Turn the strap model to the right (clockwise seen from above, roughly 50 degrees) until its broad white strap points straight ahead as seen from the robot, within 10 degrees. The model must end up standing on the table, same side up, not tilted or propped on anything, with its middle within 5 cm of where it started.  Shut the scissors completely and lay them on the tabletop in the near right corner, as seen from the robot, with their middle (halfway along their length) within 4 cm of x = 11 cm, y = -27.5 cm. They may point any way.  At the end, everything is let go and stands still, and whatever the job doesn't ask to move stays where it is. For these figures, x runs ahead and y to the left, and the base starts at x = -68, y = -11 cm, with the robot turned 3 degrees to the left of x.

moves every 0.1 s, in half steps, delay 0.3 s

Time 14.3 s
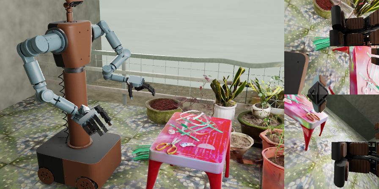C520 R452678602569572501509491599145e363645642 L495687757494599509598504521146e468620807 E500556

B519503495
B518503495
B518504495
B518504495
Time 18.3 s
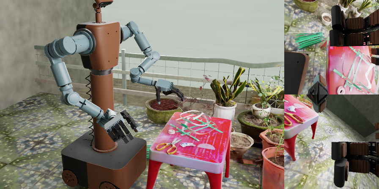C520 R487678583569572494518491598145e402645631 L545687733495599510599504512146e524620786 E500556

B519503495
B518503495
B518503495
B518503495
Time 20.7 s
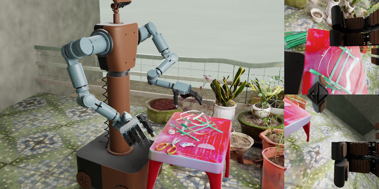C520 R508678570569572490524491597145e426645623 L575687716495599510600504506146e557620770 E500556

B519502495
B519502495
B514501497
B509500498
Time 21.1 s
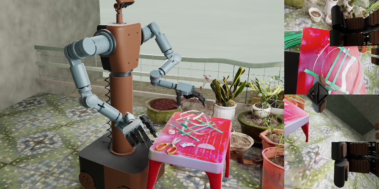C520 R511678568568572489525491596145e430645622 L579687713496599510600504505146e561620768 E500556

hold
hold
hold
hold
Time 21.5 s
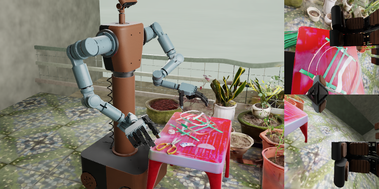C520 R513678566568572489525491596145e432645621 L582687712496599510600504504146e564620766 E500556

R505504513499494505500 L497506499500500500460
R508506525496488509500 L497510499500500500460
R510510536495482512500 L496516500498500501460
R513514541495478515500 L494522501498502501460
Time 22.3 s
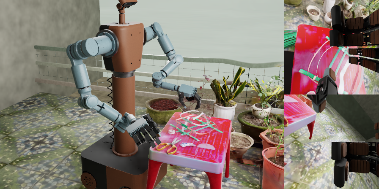C520 R517681577560580498508497600145e427645619 L581692712495599510600505504032e562622766 E500556

R521536571491464524500 L498532501
R522540573492462526500 L498532501
R522542573492462526500 L498532501
R522544573492462526500 L498530501
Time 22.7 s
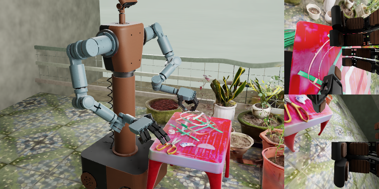C520 R522689594541591507477503597145e423644616 L580699712495599509600505503020e558626767 E500556

R521544571494462525500 L498526501
R520544570493464523500 L500522500
R520542562492468521500 L500516500
R520540558493470520500 L498512501e491498489
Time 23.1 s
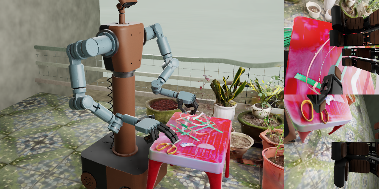C520 R526698608521597510452501588145e424644614 L580704712495599509600505503020e555629767 E500556

R516536551494474517500 L500506500e495496487
R515532545494476517500
R512526537496480514500
R510520529498486508500
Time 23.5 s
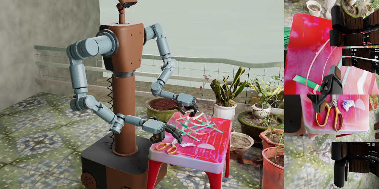C520 R530707621503600508433497575145e427643612 L580707712495599510600505504020e553630766 E500556

R506512515498492504500
R502502503
hold
hold
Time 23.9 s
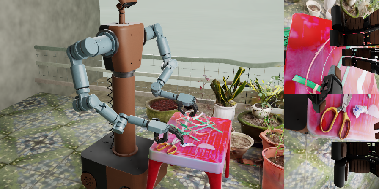C520 R532711628495600505425493566145e431642612 L580707712495599509600505504020e553629765 E500556

hold
R494512501502498503500 L500502500500500500540
R488520503504496507500 L498502501500500500540
R485522502505496509500 L500500500500500500540
R484522500507496508500 L500500500500500500527
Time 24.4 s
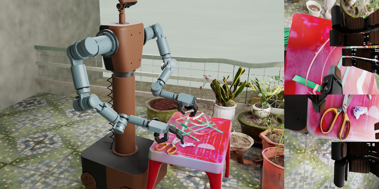C520 R531712628493600506425491565145e431642611 L580707712495599510600505504049e553629765 E500556

R491522501 L505502504500506500512
R499524498 L510502506500514500508
R500522500 L519500509502518499508
R500520500 L523500512502522499508
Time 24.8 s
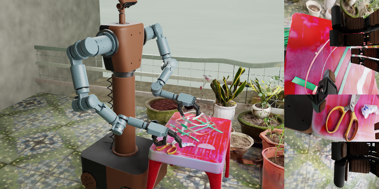C520 R528717628489599509424485563145e431642611 L580707712495599509600505502071e555629766 E500556

R500516500 L527500514500526500507
R500514500 L531500517500528500507
R509510499498500501475 L534500515501532497507
R517506502498500501475 L536500514501534497507
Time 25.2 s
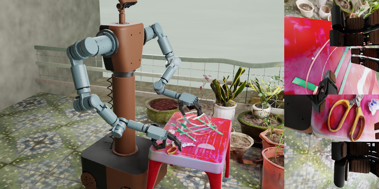C520 R528721628489599509424485563145e433642613 L584707714496599510599505484072e563626772 E500556

R516502504497500495483 L536500514502534499507
R512500505495500491485 L536500514502536499507
R512500505493500492481 L534500510502536499507
R511500503493500492486 L532500507501534497507
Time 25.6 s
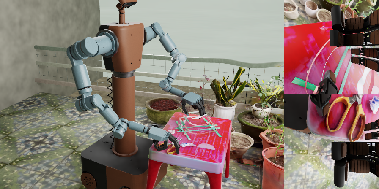C520 R531722628490599508424487564110e436642616 L591707716499599510591505459072e572620779 E500556

R506502503495500496479 L527498503501532497507
R501502502497500499483 L523500503501530497507
R500500500500500500490 L522500501501526497507
R500500500500500500491 L519502501502524499507
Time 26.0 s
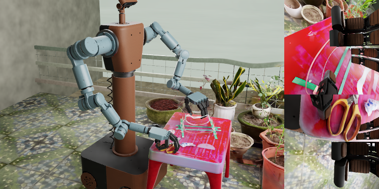C520 R533722629496600504424494564090e438643620 L596707716502600509577505436073e577615784 E500556

R500488500500500500491 L516500500502518499507
R500478500 L513500502501514497507
R500474500 L504500500499508498507
R500472500 L503502501501502497507
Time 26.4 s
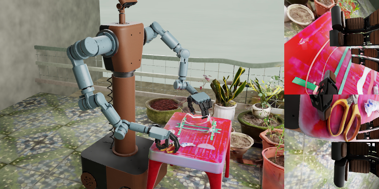C520 R533721630495600503423494564090e437643619 L600707716504599509564505423073e578614786 E500556

R500484500 L498502501500500500460
L500502500500500500460
L500502500500500500485
hold
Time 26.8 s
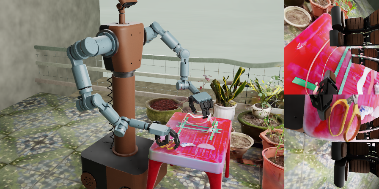C520 R533716630495600503423495564090e435642616 L601706716505599509561504421050e578615786 E500556

hold
hold
hold
hold
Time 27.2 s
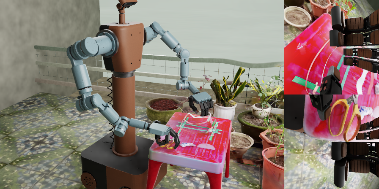C520 R533716630495600503423495564090e434642614 L601707716505599509561504421030e578614786 E500556

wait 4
R486500499500494500490 L500488500
R469500499500488500490 L500476500
R455506494500484500490 L502456499
R447510496500480500490 L502440499
R453516495498482501490 L500432500
R462520494498484501490 L495432503
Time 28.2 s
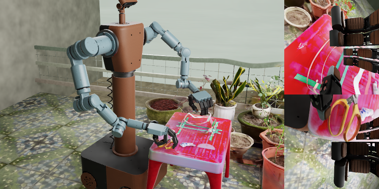C520 R526716630496600504417494556090e431641609 L600700716505599509561504421030e582607787 E500556

R481520495498492501490 L490440503500500500515
R497520495 L487450505500500500515
R501516502 L487468505498500501522
R501512502 L489480504498500501517
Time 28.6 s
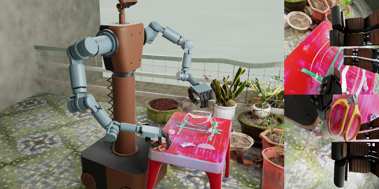C520 R519720628494600502413494548090e428640605 L599688716505599509561504421036e586596789 E500556

R501504502500500500540 L495492503500500500507
R500502500500500500540 Le504500514
R500502500500500500525 Le503502512
R500500500500500500510
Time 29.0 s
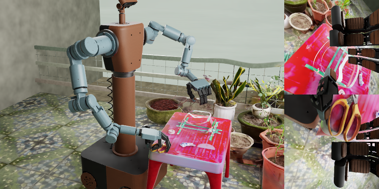C520 R520722629494600502413494548094e429640606 L596683717505600509560504420057e588591791 E500556

hold
hold
hold
hold
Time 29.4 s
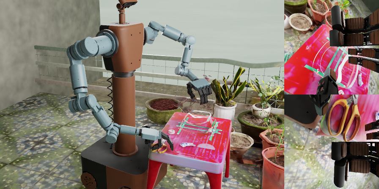C520 R520722629494600503413494548121e429640606 L597682718506599509561503421057e588591792 E500556

R500486500
R499472498
R498446497500500500522
R497426495500500500522
R495424487503500498509 Le503502517
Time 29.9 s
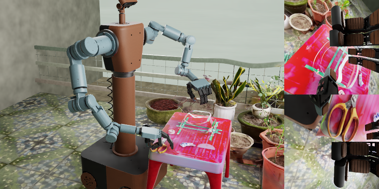C520 R519719630495600503412494548121e427639603 L597682718506599509561503421057e588591792 E500556

R492428482 Le503504521
R491448480
R492466482
R496484489
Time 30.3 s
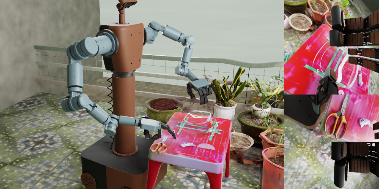C520 R518701627495600503412494547142e419634595 L597682718505599509561504421057e589591794 E500556

R498498497
R500500500
hold
hold
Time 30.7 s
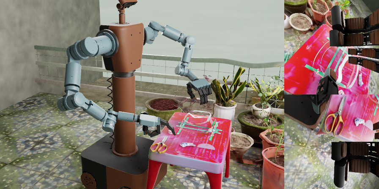C520 R517698625495600503412494548142e416632592 L597682717505600508561503421057e589591794 E500556

hold
hold
hold
hold
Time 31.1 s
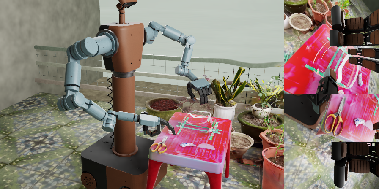C520 R517698625495600503412494548142e416632592 L597682717505600508561503421057e589592795 E500556

hold
hold
hold
hold
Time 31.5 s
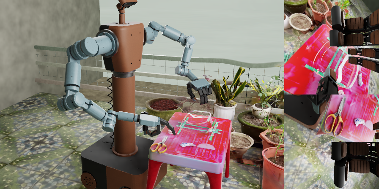C520 R517698625495600503412494548142e416632592 L597682717505600508561503421057e589592795 E500556

hold
hold
hold
hold
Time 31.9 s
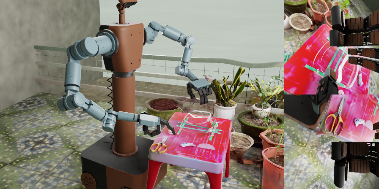C520 R517698625495600503412494548142e416632592 L597682717505600508561503421057e589592795 E500556

done
